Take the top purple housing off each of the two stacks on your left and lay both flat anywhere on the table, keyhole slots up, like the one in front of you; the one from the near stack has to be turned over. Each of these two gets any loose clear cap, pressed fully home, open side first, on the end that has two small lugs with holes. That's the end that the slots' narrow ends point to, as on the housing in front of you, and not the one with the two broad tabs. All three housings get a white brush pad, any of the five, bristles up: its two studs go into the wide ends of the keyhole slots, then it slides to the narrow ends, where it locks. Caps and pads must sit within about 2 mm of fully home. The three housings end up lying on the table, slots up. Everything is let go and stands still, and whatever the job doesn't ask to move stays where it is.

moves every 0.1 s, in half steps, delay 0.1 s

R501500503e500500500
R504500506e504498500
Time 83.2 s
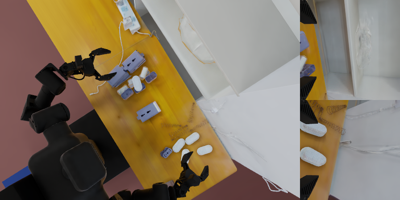C587 R578795186556558559574499432108e472787124 L463763313592527527528501404108e352780241

R509498516501498498500e508498496
R513496522501498496500e513496494
R515496529500498494500e515496493
R517496534e520494493
R518494539501500496500e526492493
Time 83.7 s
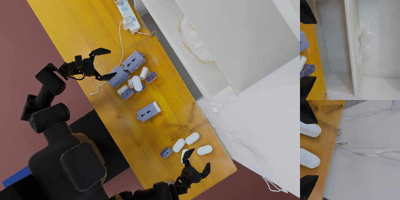C587 R581794191557556561574497433108e474787123 L463763313592527527528501404108e352780241

R521492542504500495500e527490491
R518494543504500495500e528490489
R519496541501502496500e530488488
R517496541503502497500e534486489
R518496539504504500500e535484487
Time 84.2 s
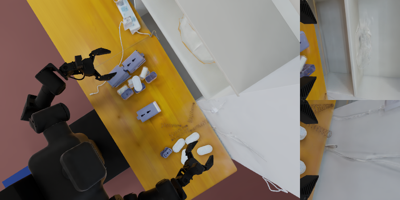C587 R585792202559552562573496432108e482784121 L463763313592527527528501404108e352780241

R517500530502508501500e537482488
R516500525501510503500e535480487
R514506518502510505500e535480487
R514510509500512506500e533478485
R513516499499516508500e533478485
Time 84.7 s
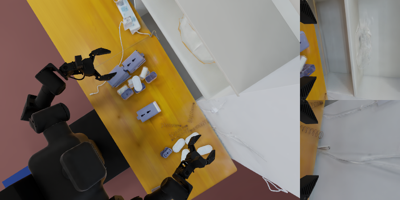C587 R589793209563552558567501426108e490779118 L463763313592527527528501404108e352780241

R512518492498518510500e531476486
R509524482495518513500e530476488
R509524476493518512500e530476488
R509524469493520512500e528476487
R505526463491520514500e526476488
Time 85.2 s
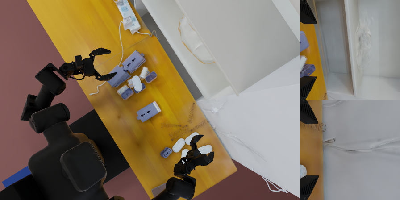C587 R591798205566560545553505415108e498773114 L463763313592527527528501404108e352780241

R503526458488518515500e523478489
R501522458491518514500e521480491
R501520458491518512500e517480489
R498520459489516511500e516482491
R499516463489512511500e515484495
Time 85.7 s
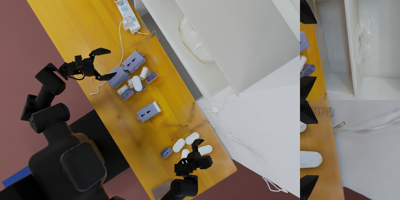C587 R590804194564572528538503407108e503768111 L463763313592527527528501404108e352780241

R499512470493510508500e510488495
R501508475493508506500e508492496
R499506485496504505500e504494500
R502500494e503498499
hold
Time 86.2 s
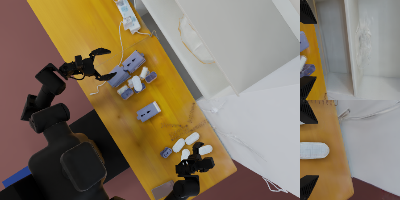C587 R590807189561577520531501405108e505766110 L463763313592527527528501404108e351780241

hold
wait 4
L500498500e499498502
L504494501502502501500e492494510
L508488501506502500500e484488520
L513482500511502500500e477480528
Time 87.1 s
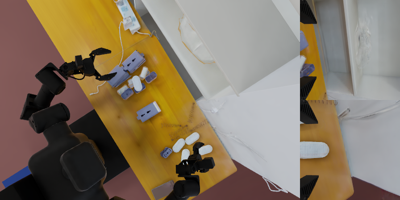C587 R590807188561577520531500405108e505766110 L464762313593527527527502404108e350779243

L518478498511506500500e470472540
L524472494513508500500e467466554
L528468493513508500500e467458560
L535464486511508500500e468450569
L539462481511510498500e470442574
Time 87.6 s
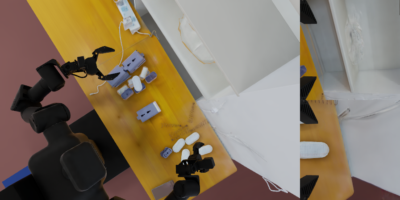C587 R590807188561577520531500405108e505766110 L471752311594522524522513403108e343769258

L547460473510512497500e475434578
L551464468506510496500e483426585
L555466461503512497500e492420589
L558474453497512497500e506418592
L561476452493510497500e521416593
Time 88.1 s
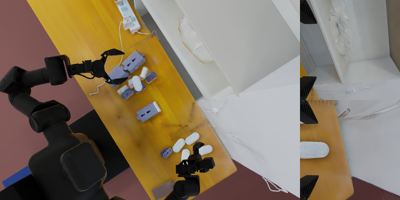C587 R590807188561577520531500405108e505766110 L484742303597517516513517402108e340752277

L563488447487508500500e536414592
L565498446484506503500e551416592
L564512443480504507500e568420587
L562524442477500511500e581426580
L560538442476498512500e595434572
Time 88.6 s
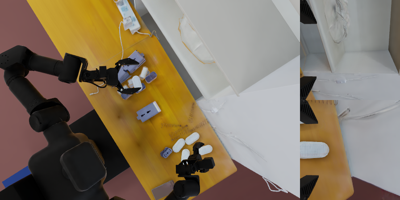C587 R590807188561577520531500405108e505766110 L500740289598520510509503400108e353731300

L556556442474496518500e607442562
L550574442474492524500e617454553
L540586438475490527500e624464540
L528598436477488532500e626474528
L518608436480488535500e626486517
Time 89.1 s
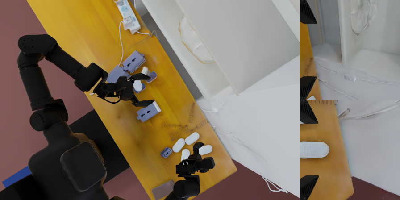C587 R590807188561577520531500405108e505766110 L513756275591540511519482404108e381719314

L504610433484488537500e626494507
L489612434487486540500e621502496
L477610431491488541500e616510486
L467602434494488538500e606516480
L459592440497488537500e595520474
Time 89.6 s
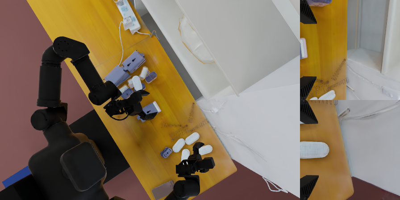C587 R590807188561577520531500405108e505766110 L511784258569570515539481410108e412718314

L451584443497492535500e584522470
L451570449501492532500e573520470
L450560456502494529500e565520469
L455548460502496524500e552518470
L461538473503496520500e541516477
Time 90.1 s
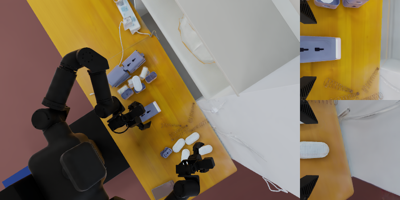C587 R590807188561577520531500405108e505766110 L499803245545587520550494413108e432722307

L471526481503498514500e529514481
L485514490502498507500e517508489
L493506495e507504494
L498504499
hold
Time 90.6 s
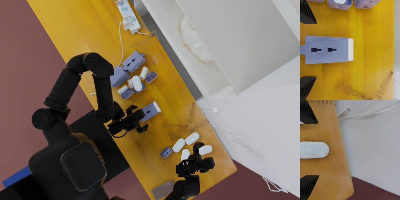C587 R590807188561577520531500405108e505766110 L494807242537590522551500414108e437725304

hold
hold
R500504500500500500485 L496520499499498502489
R500508500500500500485 L493536497499498502489
R502512501500500500469 L494550498500498500490e523506483
R502514501500500500475 L499556502500500500495e529502479
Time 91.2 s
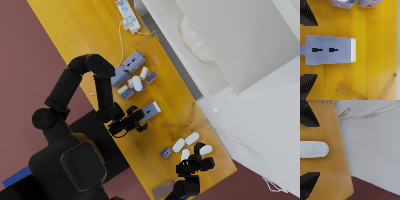C587 R590807188561577520531500405095e505766110 L493812241536591522553499415099e438727303

R499516502500500500465 L502544507
R499516502500500500475 L504528508
R501528503502500501477 L502514501500500500460
R505538504502500501487 L500508500500500500460e517486489
R501540503499500502493 L501502498500500500460e519478488
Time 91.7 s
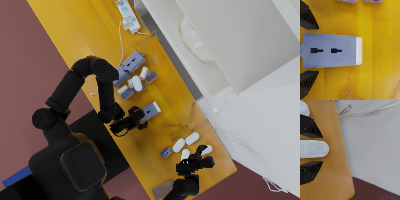C587 R592812188562576520531500405053e504767111 L493820242536591522553500415083e442728300

R499532504 L501498503502500501460
R499518504500498500460 L499498502500500500460
R499510502500498500460 L500498500500500500460
R499504502502500501462 Le512484492
R497504501502500501464 Le512486492
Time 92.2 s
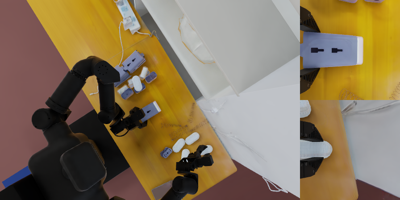C587 R592817189561576520531500405037e503768111 L493820242535591522553500415076e444725299

R498504499500500500464
R497504501500500500464
hold
hold
hold
hold
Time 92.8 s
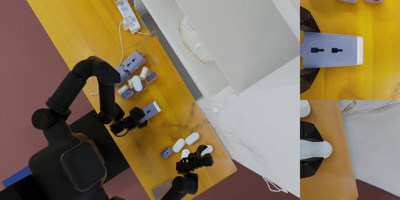C587 R592817189562576520531500405037e503768111 L493820242536591522553500415076e445724298

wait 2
R498488499 L500492500
R498476499 L500484500
R502452501 L505484508501518498490
R508428501 L507486515501536498490e466438528
R497426514501492496490 L508492529502548501490e454420532
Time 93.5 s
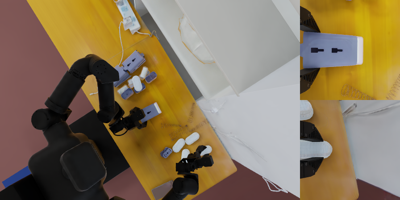C587 R590813188560578520531500405037e504767111 L494818242538591518544499410076e443719300

R483436523501484496490 L511494532502556501490
R442456551501464498490 L517496541503556497490
R412470574501446498490 L518496543503558497490
R396482583501438498490 L514498542504558500490
R395486580499440497490 L517496545504556500490
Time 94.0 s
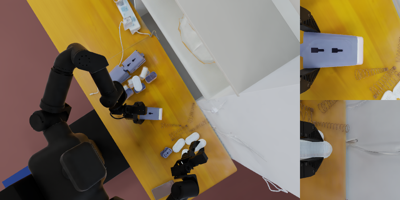C587 R576803201551577538559501420037e507762108 L495817246542591494490498401076e432701305

R395484580499440497490 L516498542503556499490
R396480583501438496490 L516500542505556498490
R399480582501440496490 L515500540504558500490
R394482582501440496490 L514500537503558499490
R395480587501438496490 L518500539503554499490
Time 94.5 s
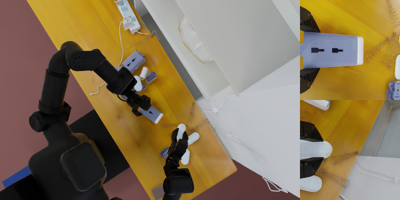C587 R547801222522577559593501464037e512758110 L498817253533591473438499422076e431693303

R393480586501438498490e546470547 L513504535502552501490
R395478587501438498490e547468556 L512510524501536498490
R396480585501438496490 L508520518501520498490
R393480586503438497490 L502520507500508500490
R393482586501438496490 L500514504
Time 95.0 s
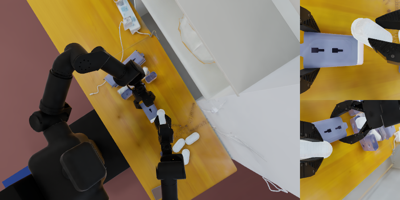C587 R518798243486577562598501520037e522753124 L500819259522591464415500448076e434695301

R416496571501450496490 L501508503
R434508556501462498490 L504504501
R470526527501480498490 L502502501
R493530512501494498490
R504526500
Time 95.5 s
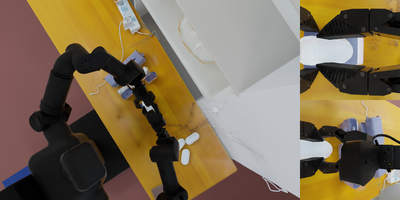C587 R501801256467577555585500552037e526750138 L500820259522591464415500448076e435696301

R502514501
R501502503
hold
R501496503
R503496503
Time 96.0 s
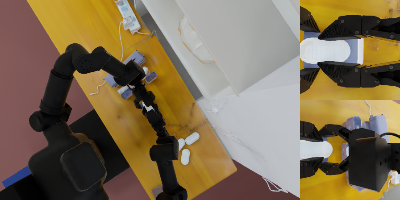C587 R501804256467577554586500552037e526751138 L500820259522591464415500448076e435696301

R503494503
R501496503
R501496503
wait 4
R498506499
R499512497
R499512497
R499512497
R501510498
R499510497
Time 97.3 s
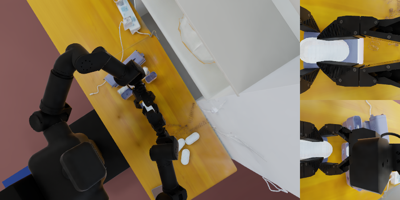C587 R501805256467577554585500552037e525751138 L500820259522591464415500448076e435696301

R501512498
R501514496498500499490
R501510496
R499506497
R501504498
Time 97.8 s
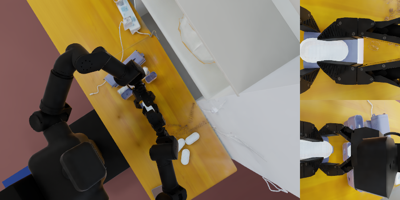C587 R501807256467577554585500552037e525752137 L500820259522591464415500448076e435696301

R501504498
R501504498
R501504498
R501504498
R501504498
hold
R505502491
R509502486
R511502483
R509502482
R517506483497504497490 L496504509501500503490
R522512482495506496490 L494508517503498503490
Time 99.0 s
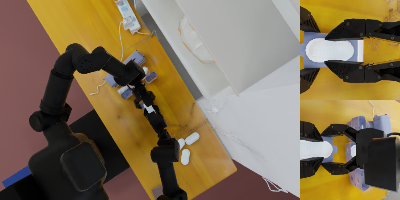C587 R503807253467577554585500552037e525751135 L500820259522591464415500448076e435696301

R529518481494506498490 L493512525506496502490
R536522477493508497490 L490516533507496505490
R539524476493508497490 L487516536507496505490
R544528474491510496490 L484520543509494505490
R542528473491510496490 L482520542509494505490
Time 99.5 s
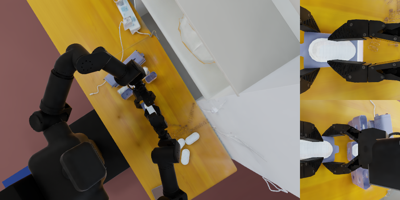C587 R504807253468577554586500552037e525750134 L500820259522590464415500448076e435696301

R541528475489510494490 L483520540509494505490
R518514487495504496490 L490512522505498504490
R496502500498500499490 L496502500502500501490
R498504499 L494504504
R501506496 L493506508
R502506494 L493504506
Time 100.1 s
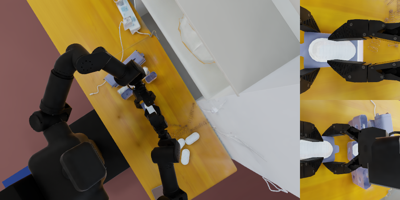C587 R504807253468578554586500551037e525750134 L501820259523591464415501447076e435696301

R502506494 L493504506
R502506494 L493504506
R504506495 L495504507
R504506495 L496504505
R504506495 L496504505
R504506495 L496504505
R504506495 L496504505
R504506495 L496504505
R504504495 L496504505
R504504495 L496504505
R504506495 L496504505
R504506495 L496504505
R500502496 L497502503499500502490
R497500497500500500490 L496500499
R499500497500498500520 L497500501500502500519
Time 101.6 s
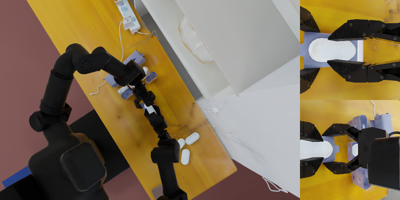C587 R503807253468578554586499551037e525750134 L500820259522591464415500448076e435696301

R501500496500500500520 L499500502500500500519
R501498498500500500517 L500498500500500500516
R496490505502498501508 L507490492497500497508
R507456492504502501500 L506446496
R521424478504508501500 L503402499
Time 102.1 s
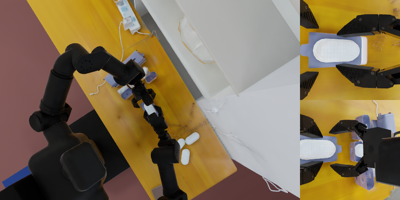C587 R504808251468579553586501551055e525750132 L498820261521591465415500447093e434694301

R563442462503532497500 L502390511498504495495
R588478448503552497500 L495400519498508495495
R594504433502562501500 L476438557498518495477
R596508433504564501500 L463468587496526492479
R597510434504564501496 L458488602496522494467
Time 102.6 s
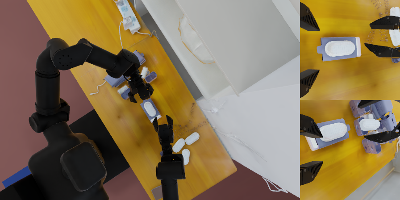C587 R523801238493578562599499513055e522750119 L493800270519590462410501457081e421684303

R598512432502564501500 L464488591496522494477
R598512432502566501495 L481490563498516495480
R599514430504566501500 L490494537498510495489
R599514430504566501500 L498494510497506497494
R600516428501566503500 L504496501
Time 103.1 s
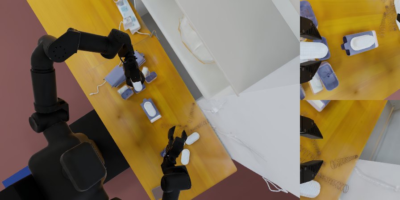C587 R550804220530577556589498454051e513755107 L485798288515589458404503471048e412689308

R589514439503558503500 L505496493
R580510447504552501500 L505496491
R554506465502538501500 L505494491
R530502482502522501500 L505494491
R515498495504510500500 L505496493
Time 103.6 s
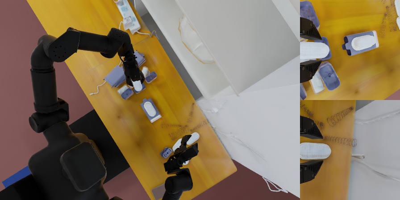C587 R569807206551577538561499420051e508760106 L485798288515589458404503471047e412689309

R506496500 L501498496
R501496503
R500494504
R500494504
R500494504
R500496504
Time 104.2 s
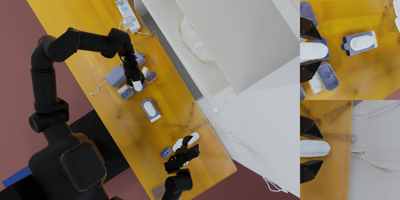C587 R571807205553577537558500419051e508760106 L485798288516589457404503471047e412690309

hold
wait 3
L501514498
L501530496499500502500
L500544496500498504500
L502548494500498504500
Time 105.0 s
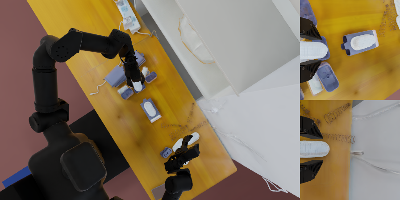C587 R571807205552576537558500419051e508761106 L485802287515589457404502471047e414691309

L501536496
L501524498
L502512501499500502460
L502506501499500502460
L502502501500500500463
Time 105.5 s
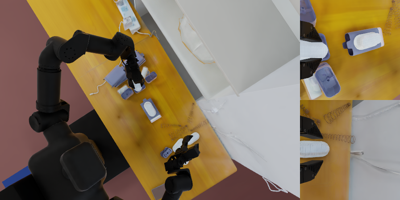C587 R571807205552576538558500419051e508761106 L486808286513589456404500471037e418695309

L501502503502500501465
L501502503502500501465
L501502503500500500464
hold
hold
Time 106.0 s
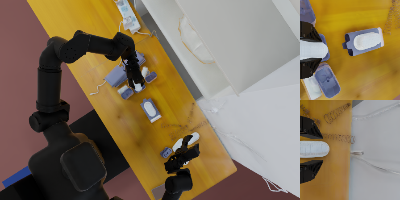C587 R571807205552576538558500419051e508761106 L486808286513589456404500471036e418695309

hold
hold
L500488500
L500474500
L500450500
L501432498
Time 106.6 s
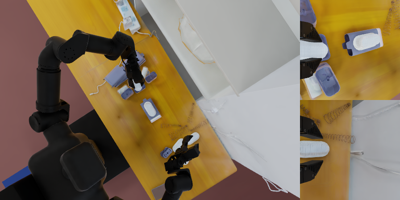C587 R571807205552576538558500419051e508761106 L486805286512589457404499471036e417693309

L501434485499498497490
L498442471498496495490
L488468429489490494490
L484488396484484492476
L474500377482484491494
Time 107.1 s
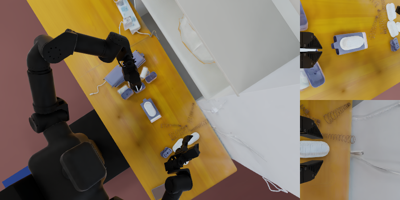C587 R571807205552576538558500419051e508761106 L485793277519587454407501464003e410685307

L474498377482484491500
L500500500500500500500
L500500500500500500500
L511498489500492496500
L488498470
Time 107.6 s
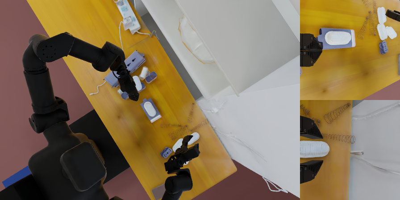C587 R571807205552576538558500419051e508761106 L483794264527582450410503456000e406684307

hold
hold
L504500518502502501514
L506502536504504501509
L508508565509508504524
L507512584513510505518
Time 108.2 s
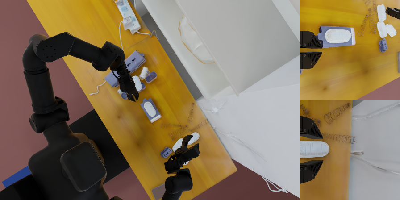C587 R571807205552576538558500419051e508761106 L483795269523584451409502459012e407685307

L511510590513510505529
L511510585512510507521
L508510563509506504519
L507506539506504500510
L501502515502504501505
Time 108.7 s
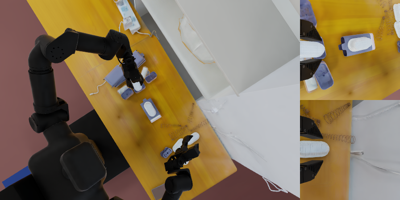C587 R571807205552576538558500419051e508761106 L485797286517589457406502465043e411686307

L500500504
hold
hold
hold
hold
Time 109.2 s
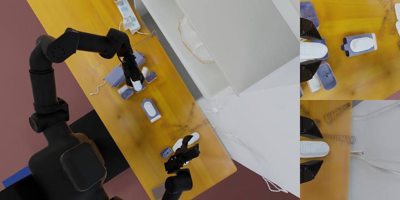C587 R571807205552576538558500419051e508761106 L485797287517589458406502466046e412687308

hold
hold
hold
L503516497506498507500
L504532495514498514500
L504544491511500511500
